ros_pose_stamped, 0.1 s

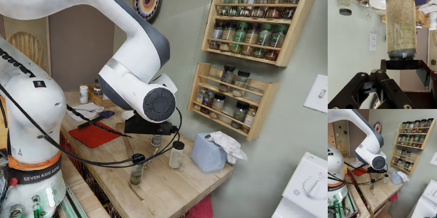R 334 -13 278, 53 79 -31, -83 56 0, 50. Camera -99 -521 510, 70 62 -36, 70 -69 17
pose: {position: {x: 0.3343, y: -0.0132, z: 0.2781}, orientation: {x: -0.380, y: 0.713, z: 0.277, w: 0.520}}
gripper: {position: 0.0505}

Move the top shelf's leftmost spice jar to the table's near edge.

pose: {position: {x: 0.2875, y: -0.0033, z: 0.2135}, orientation: {x: -0.429, y: 0.687, z: 0.316, w: 0.494}}
gripper: {position: 0.0108}
